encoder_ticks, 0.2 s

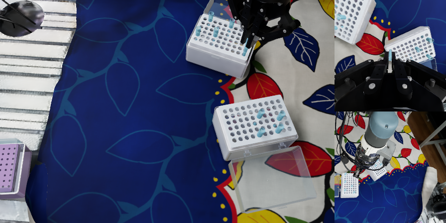R joints -26 -72 85 -102 -89 -71, 592 -163 107, 0 1 -100, 73 -68 -1, 9. Camera 706 218 564, 3 -45 -89, -100 -7 0
1752,1224,3017,891,1030,1236,9

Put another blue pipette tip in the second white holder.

1751,1229,3031,872,1030,1234,0
